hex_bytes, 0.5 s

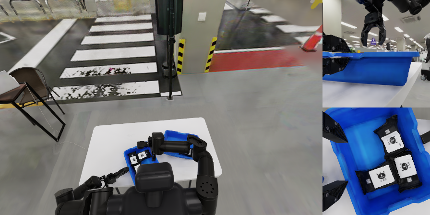R -99 1154 484, -15 99 -4, -13 2 99, 81. L -301 1193 391, 85 0 53, -1 100 0, 10. Camera 1268, -2 75 66, 100 2 0

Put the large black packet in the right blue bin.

9837E28447F083F7A238785A8088877FEA26807FFF
